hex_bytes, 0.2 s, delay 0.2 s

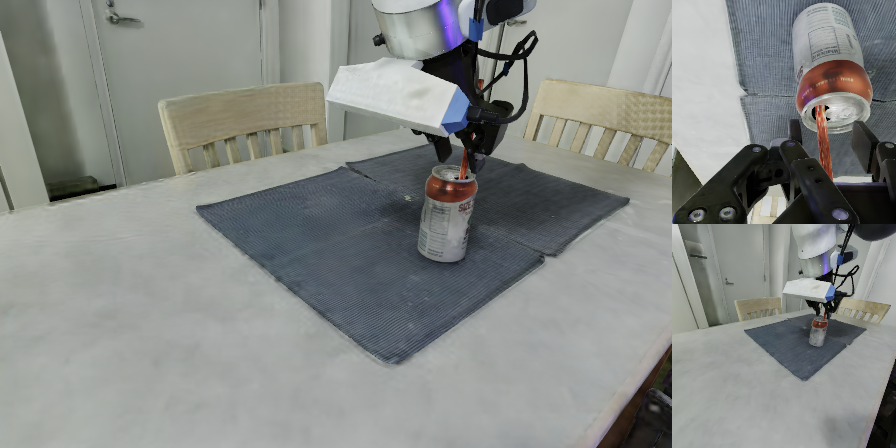R 159 168 512, 41 83 38, -68 0 73, 42. Camera 317, 2 46 89, 100 -4 0

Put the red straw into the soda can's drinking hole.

7FB7FC65E80A7F0816001
